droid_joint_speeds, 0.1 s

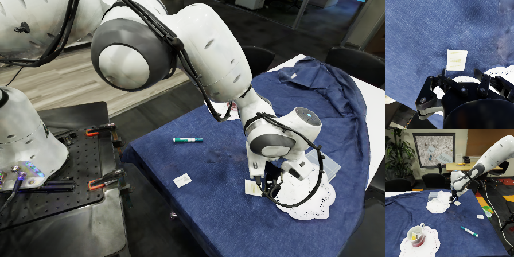R joints -21 67 1 -73 -2 139 7, 678 -244 19, -1 0 -100, 45 89 -1, 88. Camera 249 -473 677, 31 62 -72, 93 -37 9

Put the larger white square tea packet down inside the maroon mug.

[0.00, 0.07, 0.00, 0.06, 0.00, 0.00, 0.00, 0.00]
